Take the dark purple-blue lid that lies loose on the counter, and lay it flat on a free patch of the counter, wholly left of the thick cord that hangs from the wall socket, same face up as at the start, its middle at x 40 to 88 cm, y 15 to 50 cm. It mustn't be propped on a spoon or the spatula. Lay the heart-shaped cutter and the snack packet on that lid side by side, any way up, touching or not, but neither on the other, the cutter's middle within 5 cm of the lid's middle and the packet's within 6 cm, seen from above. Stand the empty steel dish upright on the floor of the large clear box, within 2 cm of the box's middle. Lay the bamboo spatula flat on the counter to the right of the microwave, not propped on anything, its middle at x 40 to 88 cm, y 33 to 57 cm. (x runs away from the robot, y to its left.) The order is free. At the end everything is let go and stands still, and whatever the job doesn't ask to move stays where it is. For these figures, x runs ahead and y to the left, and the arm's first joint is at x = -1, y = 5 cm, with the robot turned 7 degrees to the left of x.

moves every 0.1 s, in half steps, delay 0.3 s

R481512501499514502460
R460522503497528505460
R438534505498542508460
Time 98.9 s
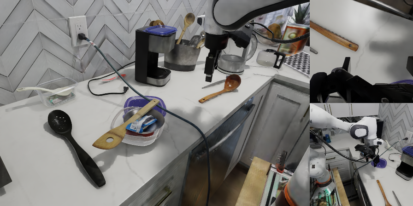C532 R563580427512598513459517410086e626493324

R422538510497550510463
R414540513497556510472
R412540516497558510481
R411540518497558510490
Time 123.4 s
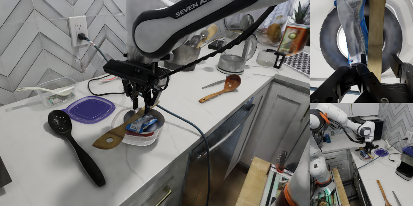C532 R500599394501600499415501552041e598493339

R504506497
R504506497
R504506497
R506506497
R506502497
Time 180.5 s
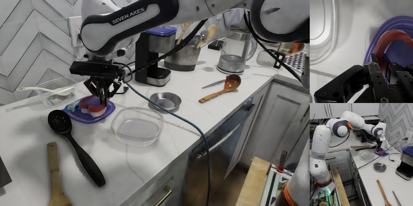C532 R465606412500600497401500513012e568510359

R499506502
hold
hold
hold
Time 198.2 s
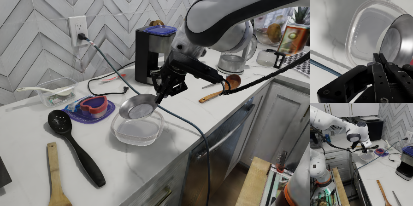C532 R513589392462592495408462488003e623493322

R489546499
R489532499
R489526499
R489524499
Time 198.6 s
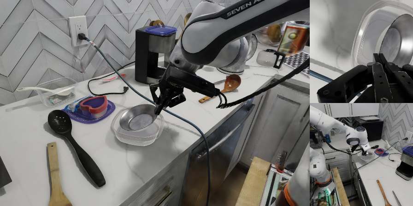C532 R513599391464593496407463490003e620492324

R489524499
R491526500
R491526500
R491524500
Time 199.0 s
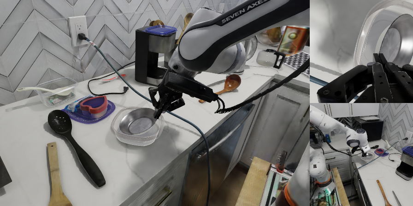C532 R513603391464593496407463491003e618492326

R491518500
R491512500
R494510499
R494510499
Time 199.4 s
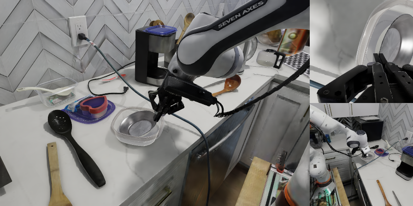C532 R512605391463593496407463490003e617492327

R494510499
R496508500
R498506499
R498506499
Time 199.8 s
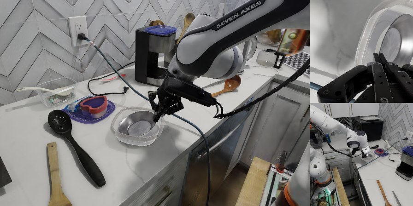C532 R512605391462593496408462490003e617492327

R498506499
R500506500
R502504501
R502504501
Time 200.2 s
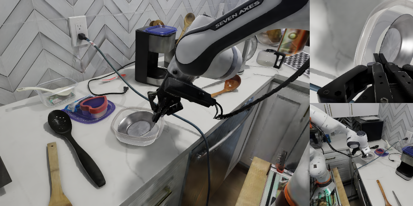C532 R511606391462592495408462489003e616491327

R502502501501502498514
R502502501501502498511
R504502502501502498510
R503494504
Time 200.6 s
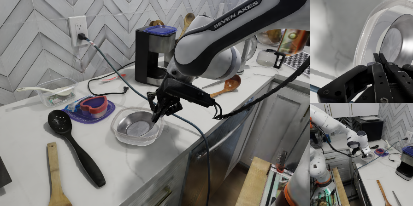C532 R511606391462593495408462489003e615491328

R503490504
R501488503
R501490503
R502490501
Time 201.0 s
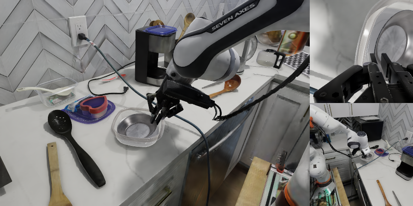C532 R511608391463593495408463489014e614491328

R502490501
R502492501
R501494498
hold
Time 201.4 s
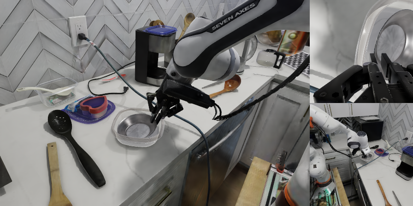C532 R511607391463593495408463489014e615491328

hold
R502502496
R504504497
R504504497
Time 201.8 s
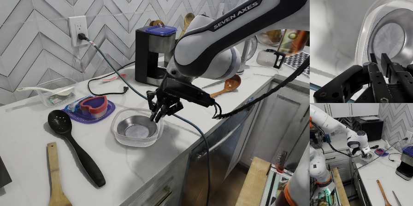C532 R511606392463593496408463489014e615491327

R502504496
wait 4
R504478500
R511458501
R521422502497500501540
R529390504497500501540
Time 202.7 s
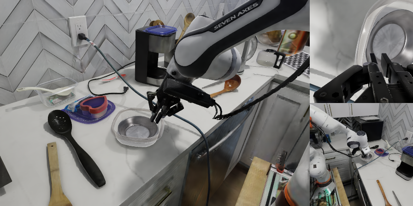C532 R511606391463593496408463489014e616492327

R533368506497500501540
R536360508499500502540
R527398505499500502540
R516440504497500501540
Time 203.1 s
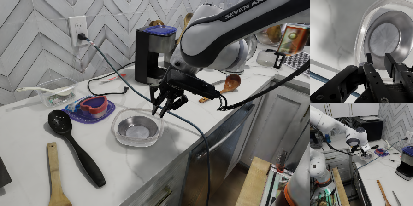C532 R515595391464593496408463489034e622493321

R507478504496500500536
R502496505496500498527
R501500507496500498519
R498500508496500498510
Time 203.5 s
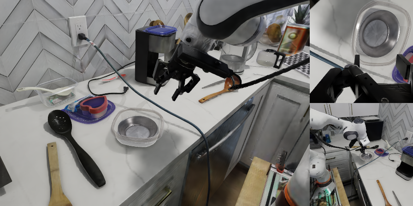C532 R518582391462593497408462489063e629495315

R498500508
R496498507
R494496506
R496496503
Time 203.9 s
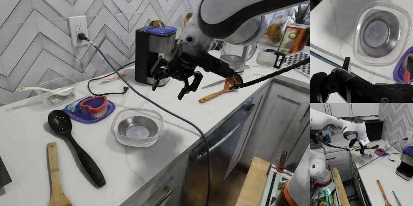C532 R518582391463593496408463489087e629495315

hold
hold
hold
hold
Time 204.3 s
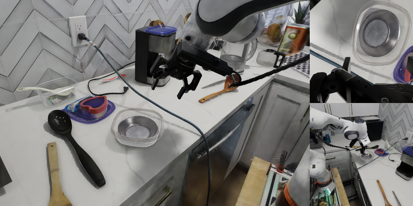C532 R518582392463593496408463490087e628494316

hold
hold
hold
hold
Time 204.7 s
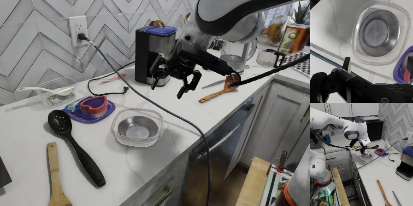C532 R518582392463593495408463490087e628494316

hold
hold
hold
hold
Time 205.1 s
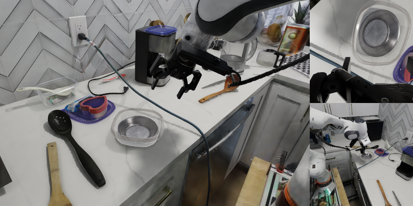C532 R518582392463593495408463490087e628494316

hold
hold
hold
hold
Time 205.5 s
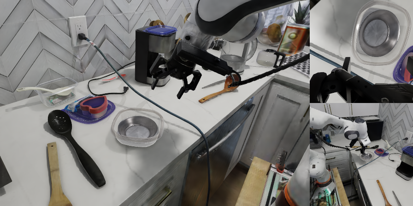C532 R518582392463593495408463490087e628494316

done
